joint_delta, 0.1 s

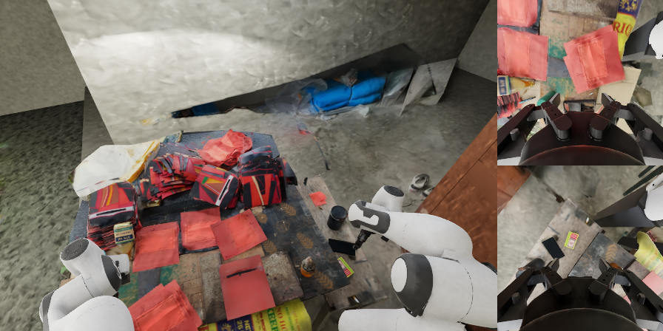R joints -20 -14 -10 -151 2 134 69, 353 -466 183, -2 9 -100, -57 81 8, 85. L joints 13 -20 22 -147 8 129 65, 345 522 242, 3 0 -100, -99 -15 -3, 85. Camera -100 149 1194, 71 -17 -69, -23 -97 0

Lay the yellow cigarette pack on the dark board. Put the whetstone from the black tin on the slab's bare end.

R480694478575577589553500 L503666566597444552603500
